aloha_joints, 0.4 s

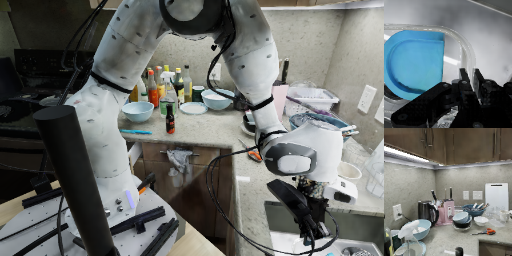R joints -41 34 -15 -122 0 160 -17, 302 -501 -16, -9 -15 -98, 56 81 -18, 12. Camera -192 -524 544, 64 61 -47, 69 -72 0
[-0.716, 0.599, -0.257, -2.137, -0.001, 2.790, -0.295, 0.14]

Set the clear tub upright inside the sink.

[-0.737, 0.752, -0.221, -2.106, 0.030, 2.910, -0.297, 0.01]
